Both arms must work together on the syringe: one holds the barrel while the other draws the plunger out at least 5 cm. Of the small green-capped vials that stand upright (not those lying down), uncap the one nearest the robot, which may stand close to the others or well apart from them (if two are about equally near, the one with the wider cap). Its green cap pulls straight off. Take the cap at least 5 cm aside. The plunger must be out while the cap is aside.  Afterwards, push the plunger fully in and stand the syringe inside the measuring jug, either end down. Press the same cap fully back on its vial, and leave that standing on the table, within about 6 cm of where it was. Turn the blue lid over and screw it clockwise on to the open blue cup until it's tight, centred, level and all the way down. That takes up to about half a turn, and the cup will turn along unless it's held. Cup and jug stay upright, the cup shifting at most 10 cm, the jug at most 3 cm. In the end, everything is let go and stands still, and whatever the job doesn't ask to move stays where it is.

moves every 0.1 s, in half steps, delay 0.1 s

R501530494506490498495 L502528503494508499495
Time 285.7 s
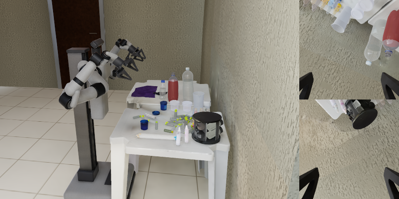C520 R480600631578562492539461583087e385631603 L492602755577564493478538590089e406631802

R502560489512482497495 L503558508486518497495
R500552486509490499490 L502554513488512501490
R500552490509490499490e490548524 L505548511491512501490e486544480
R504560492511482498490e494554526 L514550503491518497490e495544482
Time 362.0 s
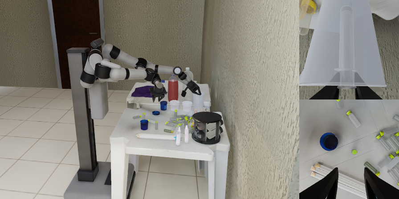C520 R512654663489591540596499527035e437587604 L601667737569572509487500599019e485609746

L499502498499500503514
L499502498499500503508
L497502492498500501505
L497504492
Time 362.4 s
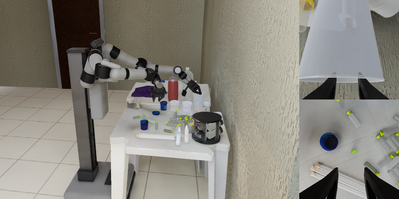C520 R512654663489591540596499527035e437587604 L600667736569572508488500599027e486609746

L502498506
L504496517
L499504503
L498502497
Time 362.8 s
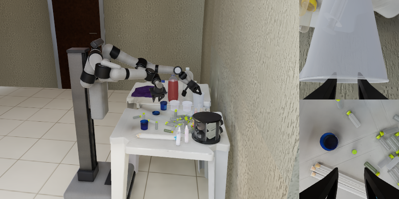C520 R512654663489591540596499527035e437587604 L601666738570571509486500599027e485609746

L497504495
L494494499
L490484500
L486464507
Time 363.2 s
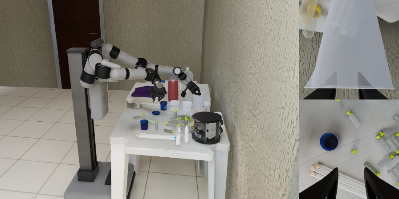C520 R512654663489591540596499527035e437587604 L598668733568573507489500599027e484608749

L484448518e482478573
L464440515e470486608
L441446509
L427474514
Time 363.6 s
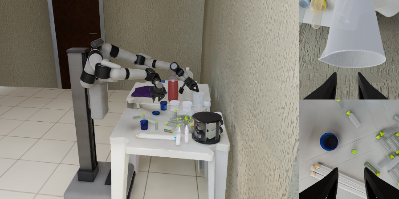C520 R512654663489591540596499527035e437587604 L591658732569572507489501599027e480603762

L430486521499494503500
L431490516498492504500
L432504510497488509500
L429518510493484514500
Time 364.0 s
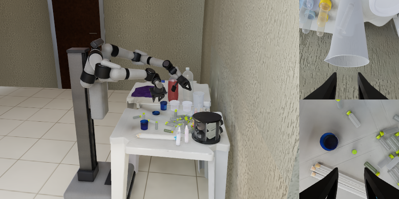C520 R512654663489591540596499527035e437587604 L577657733566575509484502599027e473600776

L439520510493484514500e476510536
L440526512491482516500e478514535
L435538511489478520500
L445534511492482517500
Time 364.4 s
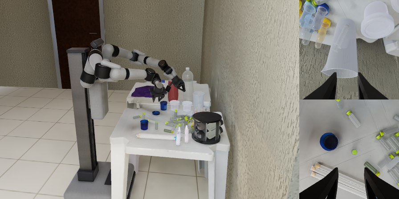C520 R512654663489591540596499527035e437587604 L565661734556582512471506596027e468600782

L445530508492484517500
L441530509491480518500
L445530508494484516500
L444534509492482517500e483514521
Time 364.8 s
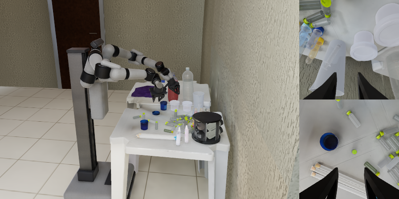C520 R512654663489591540596499527035e437587604 L554667735545588513460507592027e465601786

L438532508491478518500e480516524
L446530506491482516500
L445530508492484517500
L436532510490480521500
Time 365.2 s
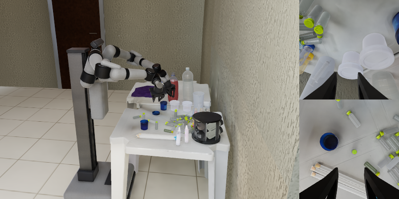C520 R512654663489591540596499527035e437587604 L544672735534594511448508585027e462603790

L444530507492484517500
L444532507492484517500
L436532505489480520500
L441530506492482517500
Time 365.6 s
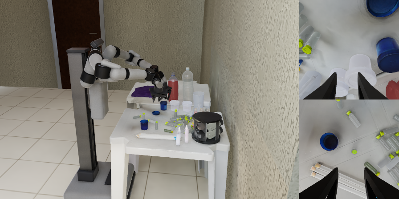C520 R512654663489591540596499527035e437587604 L532678735520598508438507578027e459603792

L448528509494484516500e482514517
L451524507493484514500e482514517
L453524505493486514500
L461522507496488512500
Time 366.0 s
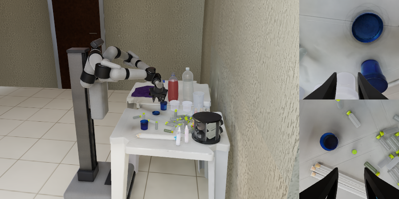C520 R512654663489591540596499527035e437587604 L523683737510599505429504571027e456605795

L478512503497494507500
L480508499496496505500
L479508502496494505500
L478510500497494507500
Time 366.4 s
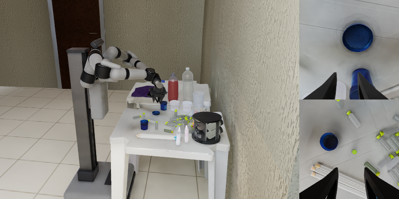C520 R512654663489591540596499527035e437587604 L520685737506600503427502568027e455605796

L481510501497494507500
L481508501496494505500
L481508501496494505500
L481510501496496505500
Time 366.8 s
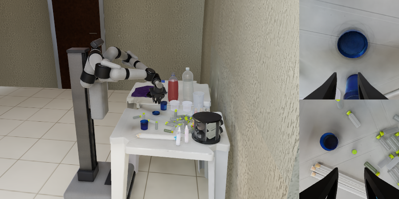C520 R512654663489591540596499527035e437587604 L516687737502600502424501565027e454605796

L487506499
L493504500
L494502499
L494500499
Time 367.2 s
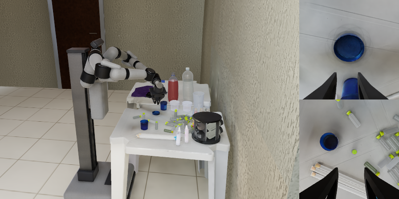C520 R512654663489591540596499527035e437587604 L515687737501600501424500565027e453605797

L494500499
hold
hold
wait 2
L497528499500498500540
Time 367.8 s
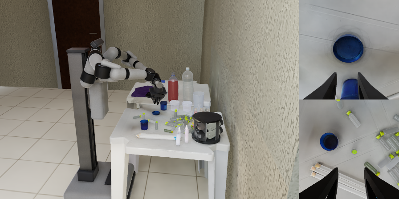C520 R512654663489591540596499527035e437587604 L515687737501600501424500565027e453605797

L496552498500498500540
L494546499501500502539
L501538497500502500519
L508534497501502497508
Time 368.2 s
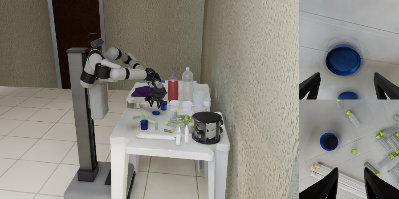C520 R512654663489591540596499527035e437587604 L513696737499600500423499564077e454609796

L506536498
L499532496
L502520496
L505516497
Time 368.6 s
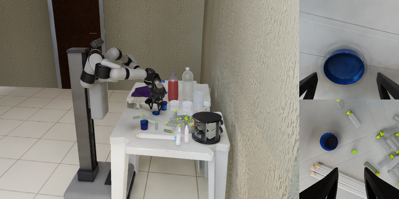C520 R512654663489591540596499527035e437587604 L513701737499600500423500563078e454612795

L504516499
L503518498e499522498
L503518501e499522498
L503516498
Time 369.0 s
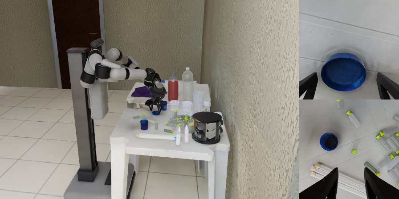C520 R512654663489591540596499527035e437587604 L513705737500600500422500563078e454615795

L502514496
L506508498
L504504499
L504500499
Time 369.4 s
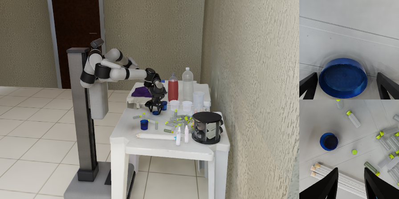C520 R512654663489591540596499527035e437587604 L513707737499600500422500563078e454616795

L504500499
L504500499
L506500498
hold
hold
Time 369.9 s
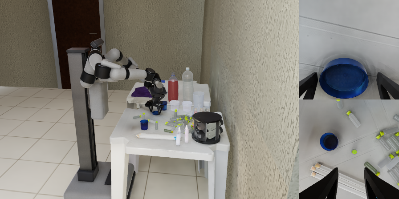C520 R512654663489591540596499527035e437587604 L513707737500600500423500564078e455617795

hold
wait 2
L500500500500500500495
L500500500500500500495
L500500500500500500492
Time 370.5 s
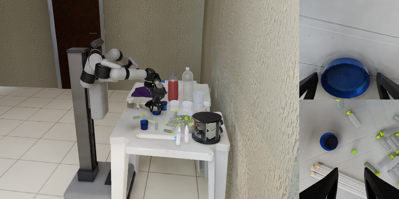C520 R512654663489591540596499527035e437587604 L513707737500600500423500564073e455617795

L500500500500500500492
L501500502500500500492
L500500500500500500492
L500500500500500500492
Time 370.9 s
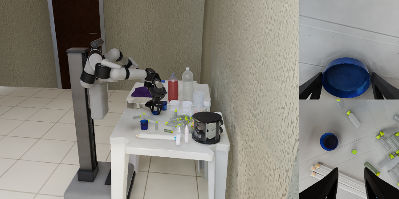C520 R512654663489591540596499527035e437587604 L513707737500600500423500564061e455617795

L500500500500500500492
L500500500500500500492
L498500501500500500495
L500500500500500500495
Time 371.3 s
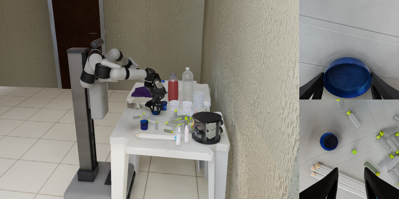C520 R512654663489591540596499527035e437587604 L513707737500600500423500564059e455617795

L500500500500500500506
hold
hold
hold
